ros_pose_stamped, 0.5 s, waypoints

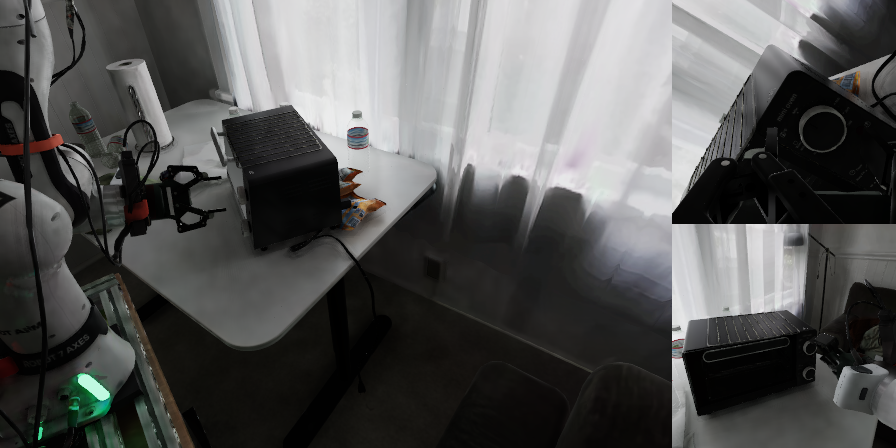R 338 174 175, 95 -27 -15, -26 -47 -85, 63. Camera 149 -568 646, 42 66 -62, 81 -58 -7
pose: {position: {x: 0.3375, y: 0.1745, z: 0.1753}, orientation: {x: -0.603, y: 0.459, z: -0.608, w: 0.239}}
gripper: {position: 0.0633}

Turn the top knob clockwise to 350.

pose: {position: {x: 0.3394, y: 0.1751, z: 0.1623}, orientation: {x: -0.705, y: 0.244, z: -0.664, w: 0.050}}
gripper: {position: 0.0632}
